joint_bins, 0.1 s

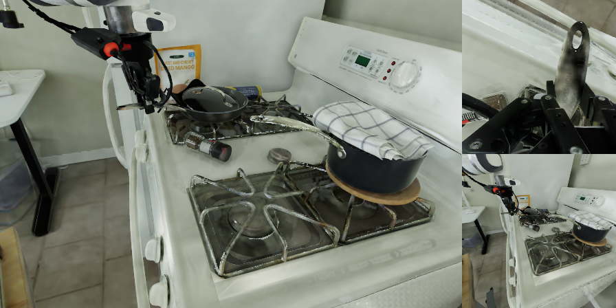R joints 27 -6 1 -134 -2 132 24, 450 232 101, 6 0 -100, -9 100 0, 29. Camera 229 -367 366, 54 65 -54, 79 -61 5

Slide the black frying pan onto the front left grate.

128 127 129 127 128 128 129 1
